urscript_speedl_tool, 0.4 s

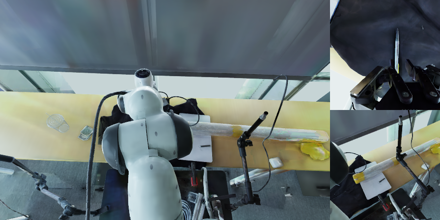R -99 948 534, 0 100 0, -85 0 -53, 31. Camera 1029, 0 87 50, 100 0 0

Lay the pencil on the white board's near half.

speedl(in_tool([-0.008, -0.001, 0.062, 0.00, 0.00, -0.01]), a=5)
rq_move(163)
